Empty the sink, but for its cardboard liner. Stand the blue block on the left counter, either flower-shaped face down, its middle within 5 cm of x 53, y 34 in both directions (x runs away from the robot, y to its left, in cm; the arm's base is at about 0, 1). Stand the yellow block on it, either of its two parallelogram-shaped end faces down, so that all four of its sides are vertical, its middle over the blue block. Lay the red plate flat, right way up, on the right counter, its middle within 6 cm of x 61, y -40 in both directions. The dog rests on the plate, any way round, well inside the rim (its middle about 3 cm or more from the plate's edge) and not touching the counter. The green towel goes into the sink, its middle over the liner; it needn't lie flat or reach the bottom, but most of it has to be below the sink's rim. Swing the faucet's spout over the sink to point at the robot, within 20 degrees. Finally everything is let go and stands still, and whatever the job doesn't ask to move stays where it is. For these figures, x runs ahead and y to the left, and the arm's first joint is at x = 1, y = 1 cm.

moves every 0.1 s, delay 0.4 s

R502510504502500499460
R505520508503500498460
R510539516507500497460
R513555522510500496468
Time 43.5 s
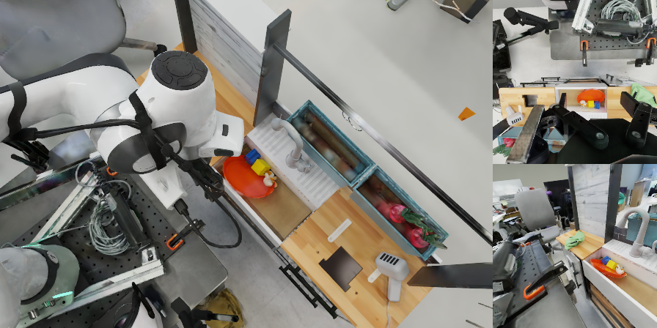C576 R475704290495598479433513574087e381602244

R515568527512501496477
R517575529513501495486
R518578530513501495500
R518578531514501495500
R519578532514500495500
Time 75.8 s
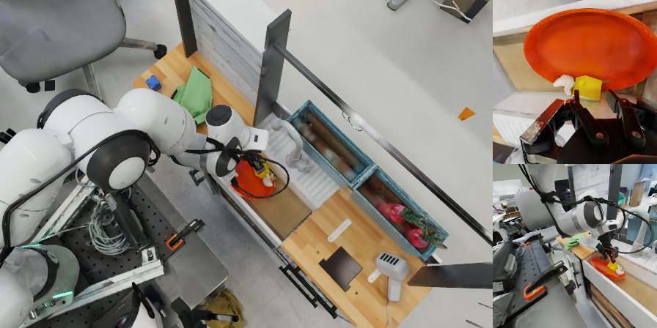C576 R509826327528595487443528577049e435673300

R500506499518494509500
R500508506514496505500
R499511512509498503500
R499511513505499501500
R501510512503500500500
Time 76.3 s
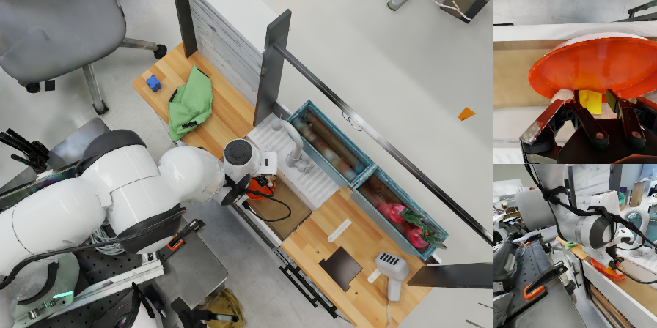C576 R507829321512599509432501574049e452673278

R505508509
R508508505
R509508503
R509508503
R507508502
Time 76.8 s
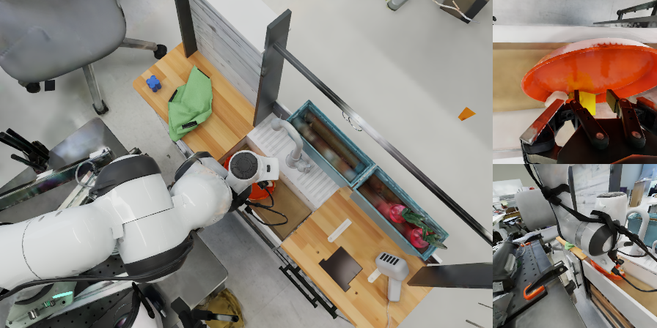C576 R505830323507598518430492571049e456675268

R505507502
R503504501
R502501501
R501499501
R500497501
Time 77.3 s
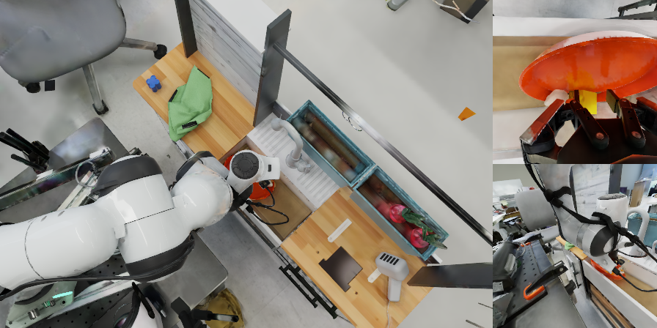C576 R506831324508598518430492571049e456676268

R499497500
R499498500
R499498499
R498498499
R498498499
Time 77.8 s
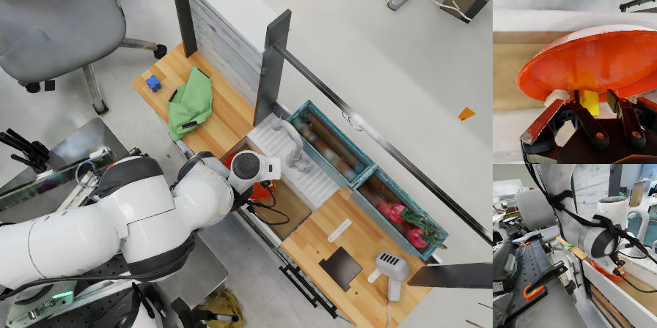C576 R507833324508598519431492571049e456678268

R498499499
R497499499
R497499499
R498499499
R498499499
R499498499
R499498499
R500498499
R500498499
R500498499
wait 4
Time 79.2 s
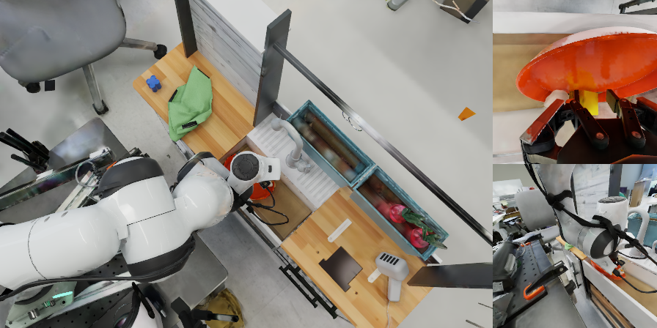C576 R507832324508598519431492571049e456678268

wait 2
R498499503
R495498505
R492498508
R491497511
R491498513
R491498513
R494499510
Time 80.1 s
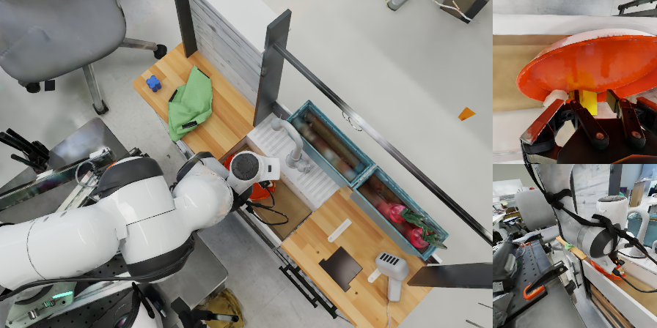C576 R506832324508598519430491571049e456677268

R497500506
R500500503
hold
hold
hold
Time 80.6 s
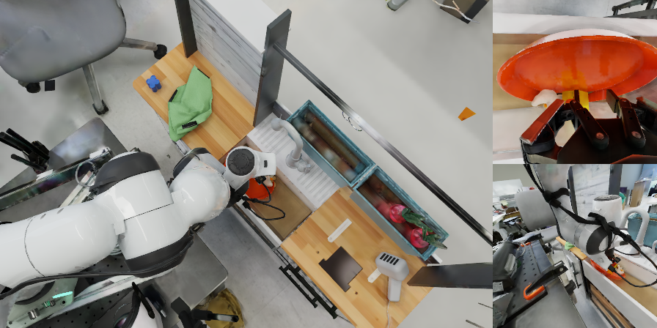C576 R503831328507598520429491570049e456676270

hold
hold
hold
hold
hold
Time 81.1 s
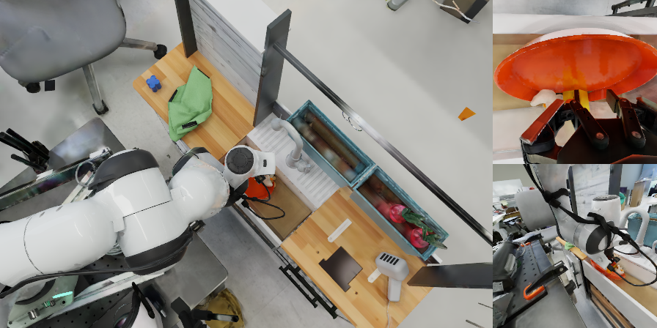C576 R503831328508598519430491571049e455676271

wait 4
R498501504
R497502507
R493501508
R490499509
R494494505
R499488499
R508483493501498501493
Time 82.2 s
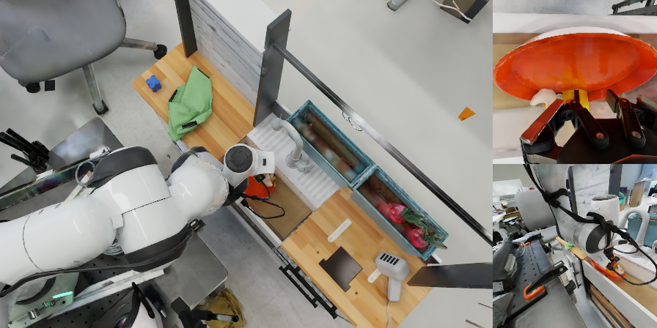C576 R503831329508598519431492571049e455676272

R515480489501496502493
R519484488502491504495
R521489487502487506500
R520494490502486506500
R521498494503487505500
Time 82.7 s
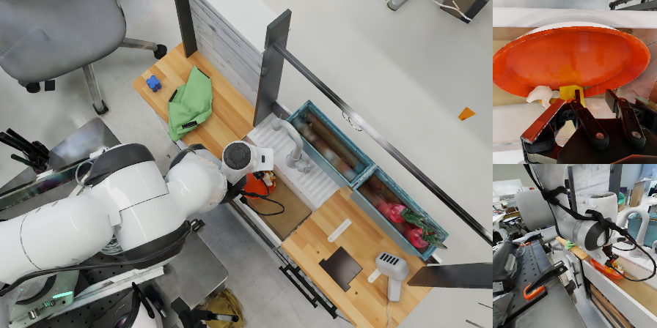C576 R503829330509598520430492571044e455675272

R515503499502491503500
R509507503502494502500
R505509505501496501500
R503508505501496501500
R504507504501496501500
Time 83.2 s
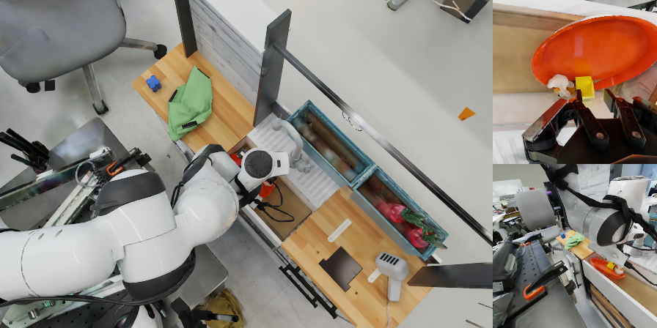C576 R510823325501598522424487563042e458673260

R505506502500497500500
R506505501
R504504500
R502502500
hold
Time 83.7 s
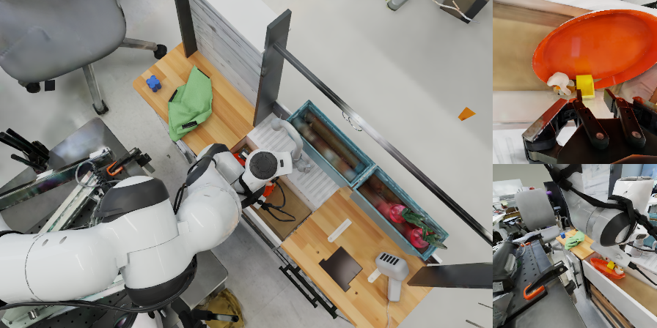C576 R510824326499597523422485561042e459675258

hold
R499499500
R498499500
R498499500
hold
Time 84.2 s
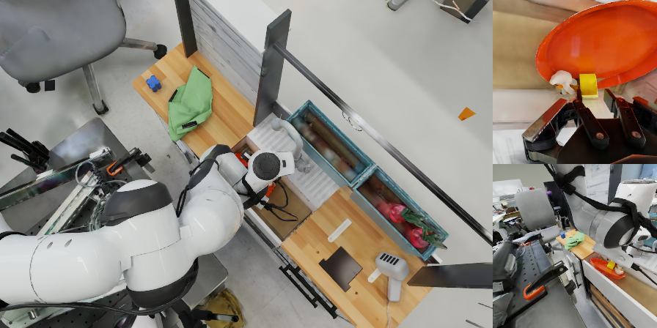C576 R512825326499597523421485560042e459678257

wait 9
R500499498
R501498498
R501502498501498501500
R502505498503496502500
R503508497504494503500
R504511498506493504500
R505516501506495503500
R506520505506497502500
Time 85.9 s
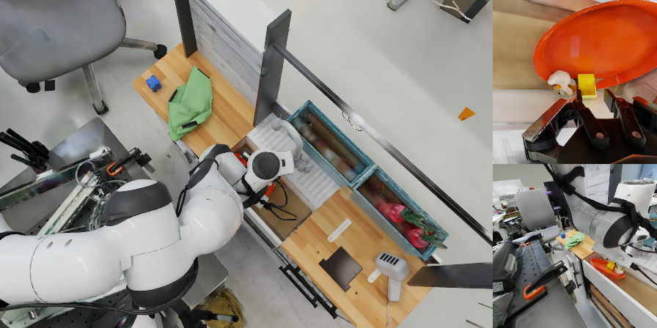C576 R511826327498597523421485559042e459678257

R505522509505498502500
R503522512504499501500
R503520513503500501500
R503519512
R505518511
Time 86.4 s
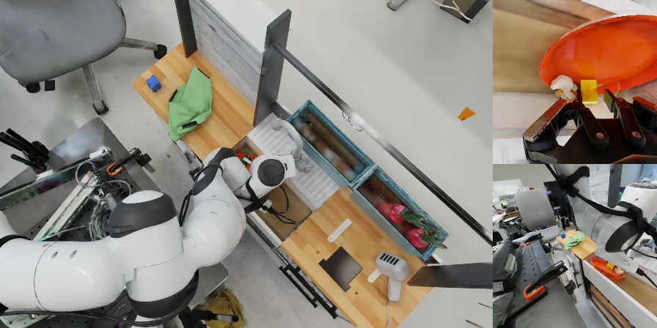C576 R510827324494597525418481553042e460680253

R506517510
R506514508
R507512507
R507509505
R507508505
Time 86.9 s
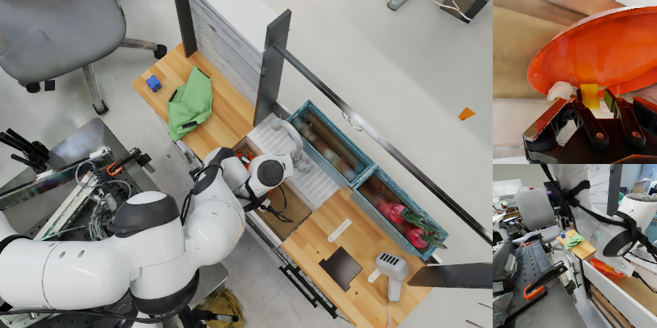C576 R509832327493596526417479553042e460685254

R507507504
R506507504
R505507504502500500460
R503506504502500500460
R502504503501500500461
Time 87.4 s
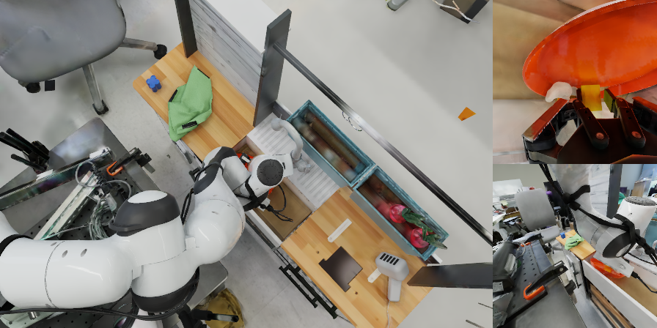C576 R509834328493596527418479553042e459688254

R502503502501501500466
R502503502501501500466
R502503502501501500466
R502503502
R502503501
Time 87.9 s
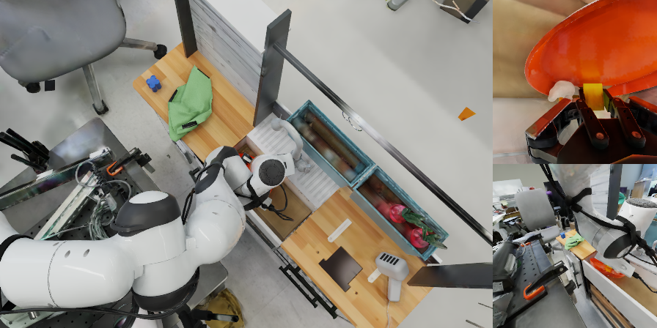C576 R510835328493596527417479552033e459689255

R502503501
R502503501
R502494499
R502485496
R498469494
R494452491
R487434491501501500469
R479421490501501500470
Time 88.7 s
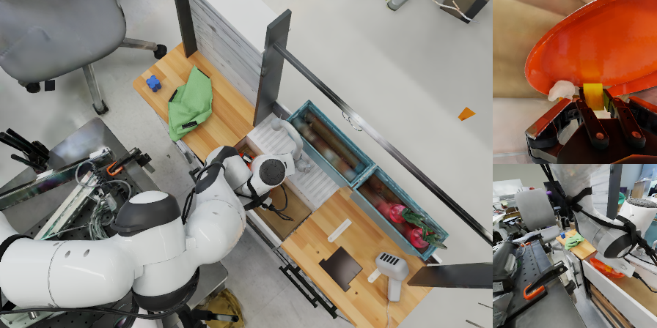C576 R510835328492596527417479552033e459689254

R474421490500502500470
R471426489500502500470
R471442487
R472455486
R477471486499503501490
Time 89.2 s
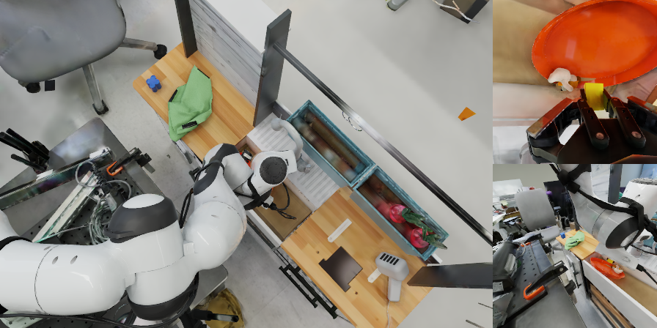C576 R510822329493596528416479550030e460679252

R482481487499503501490
R486487489500503501490
R489489491500503500490
R490490491500504500490
R491489492500503500490
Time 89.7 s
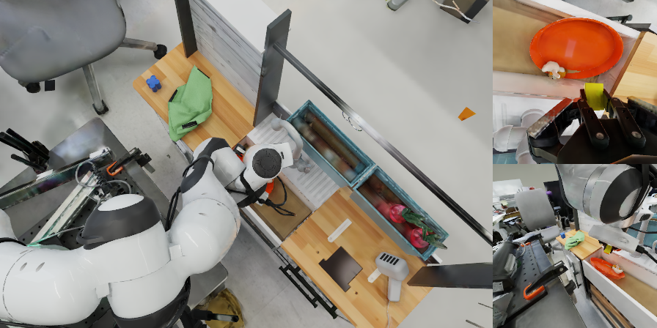C576 R505806328492596528416479550030e458663249

R491491492
R490494493
R490498496
R492501499
R496502501
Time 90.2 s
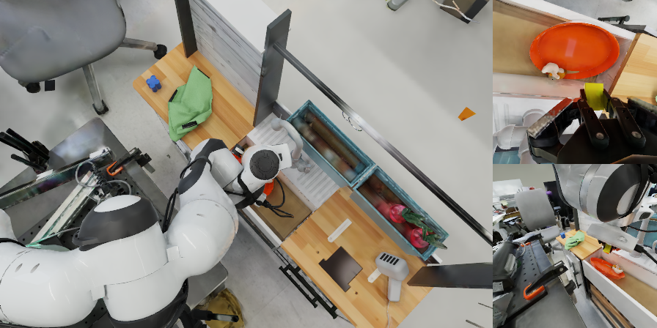C576 R505805327493596528417479551030e457661248

R500503501
R502503501
R503502501
R503502501
R503502501
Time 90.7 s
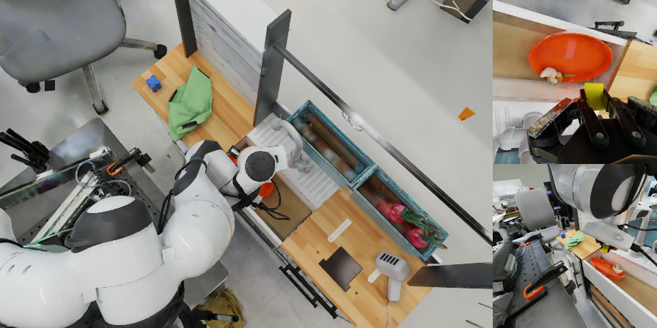C576 R501803325492596528417478552030e456657247

R503502501
R503502501
R503502502
R502502502
R502502502
R501502502
R500502502
R500503501
R500502501
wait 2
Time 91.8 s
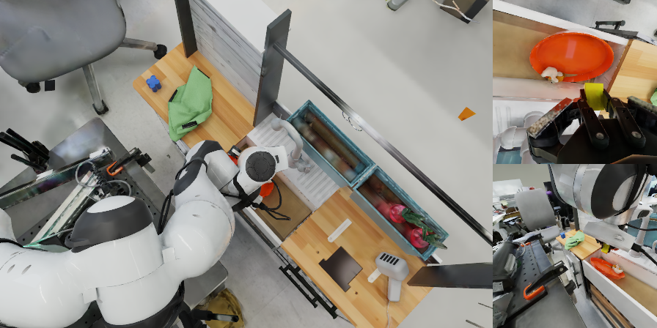C576 R502803325493596528417479552030e456658247

hold
hold
hold
R490496505503496500490
R482492511505493499490
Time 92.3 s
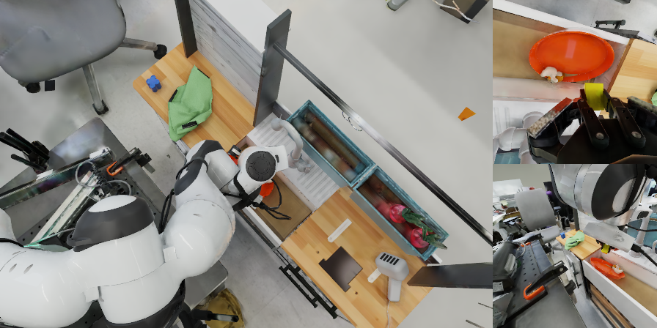C576 R502804326493596528417479552030e456658248

R464484522510486499490
R448477531514481499490
R435471536518476499490
R430468538520473498490
R428468540522471497490
R429469543523470497490
R431473548524470497490
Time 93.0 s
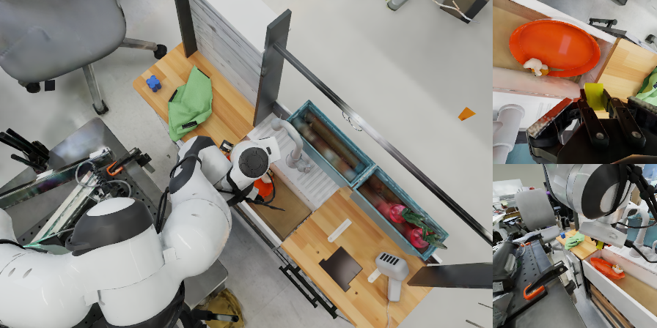C576 R494801333489594534411476538030e456658246

R433476553525470497490
R436480556525469497490
R437484558525469497490
R441487560525469497490
R446490562525469497490
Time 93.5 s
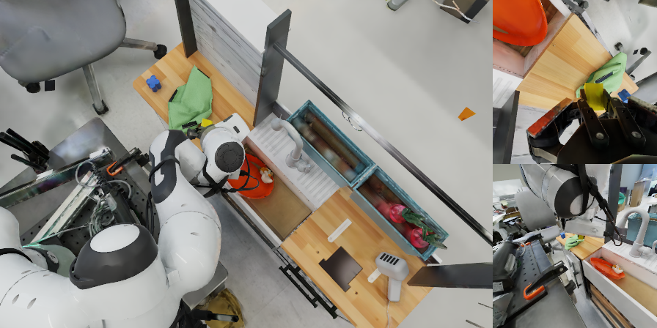C576 R468792349475584548404473497030e457663238

R450493564525469497490
R452495566524469497490
R458500563522473497490e496555537
R463503558520476497490e493545543
R475513545515483497490
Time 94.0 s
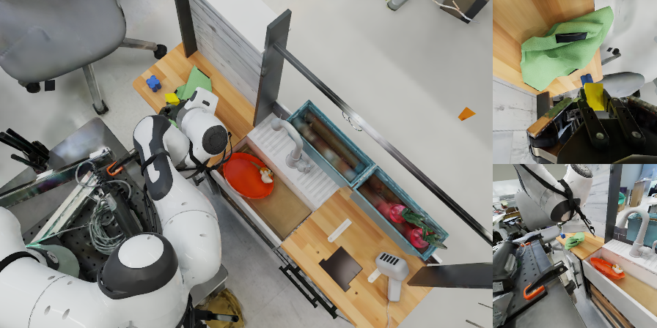C576 R443789369455570556414482453030e460680239

R484519534510488498490
R495523523506493499490
R501524515504497500490e494512523
R505520509503499500490e496502519
R507515505
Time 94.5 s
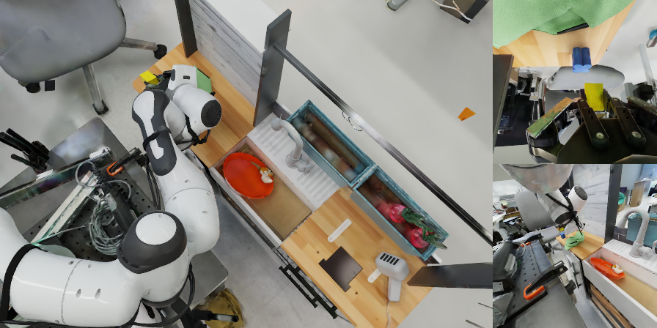C576 R425792388439559554433498426030e459698251

R509506505502499497490
R509501504501500497490
R510500502501500497490
R510500502500500497490
R509500502500500497490e501491505
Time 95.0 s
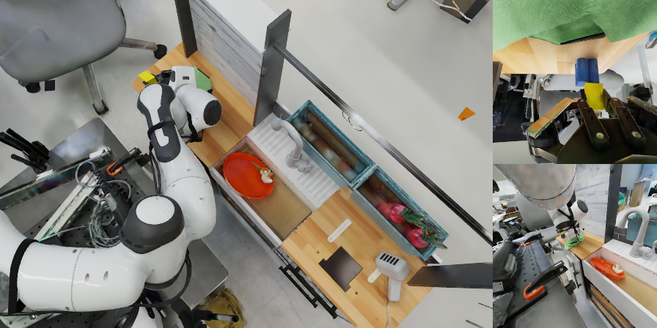C576 R422801392436555553436499423030e456704258

R509500502500500497490
R509500501500500497490
R507500500500500497490
R504500499
R502500498
